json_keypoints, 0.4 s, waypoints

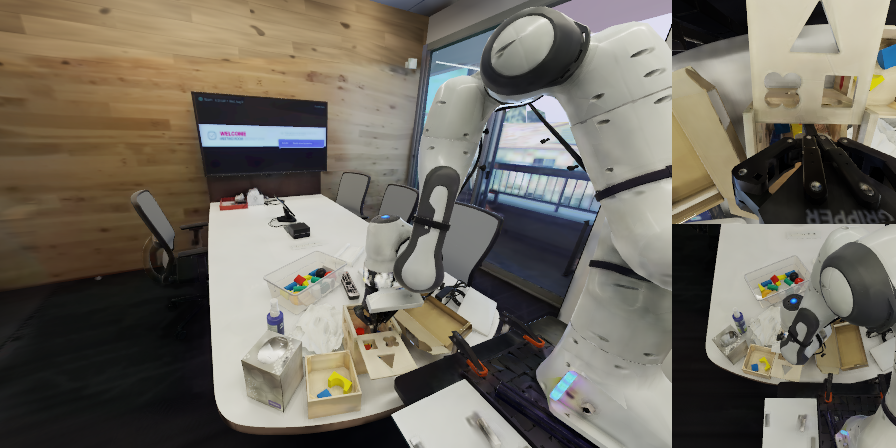R 362 236 129, 0 0 -100, 21 98 0, 0. Camera -106 577 656, 86 -39 -34, -41 -91 2
{"arm": {"points": [361.9, 235.8, 249.1, 359.8, 225.8, 129.2, 364.1, 245.4, 129.1]}}

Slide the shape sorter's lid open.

{"arm": {"points": [361.4, 234.8, 256.5, 358.4, 223.9, 136.6, 362.4, 243.7, 136.4]}}
